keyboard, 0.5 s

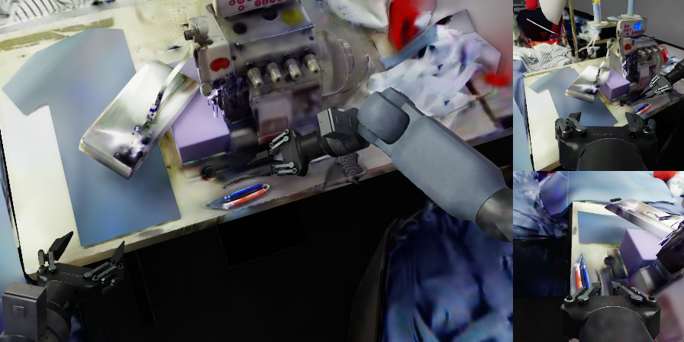R -8 1113 573, -79 62 -2, -17 -19 97, 19. L -244 919 352, 16 54 83, 98 0 -19, 81. Camera 1150, 0 89 46, 100 0 0

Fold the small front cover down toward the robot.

R> d20 r34 w5 k3 e19 j1 z8
